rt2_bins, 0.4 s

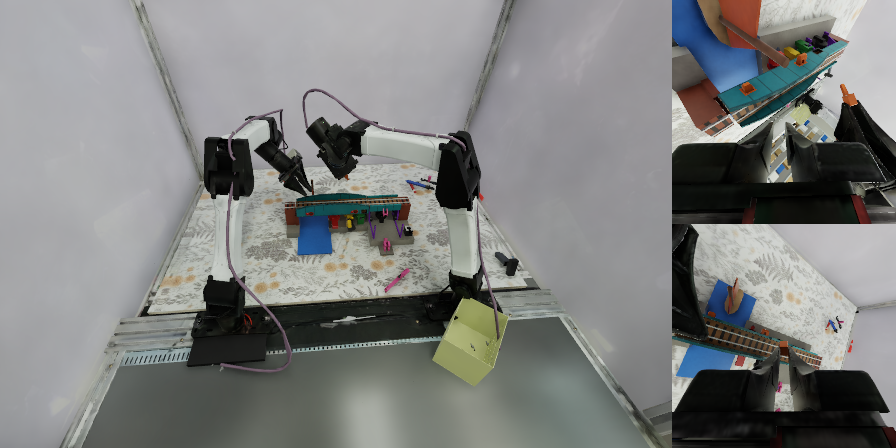R 374 -14 218, 79 -4 -61, 32 -83 46, 12. L 372 106 158, -15 -69 -71, 9 -73 68, 21. Camera -381 67 707, 73 -6 -69, -8 -100 0

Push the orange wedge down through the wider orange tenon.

0 151 127 119 158 159 94 255 128 128 128 128 128 128 192
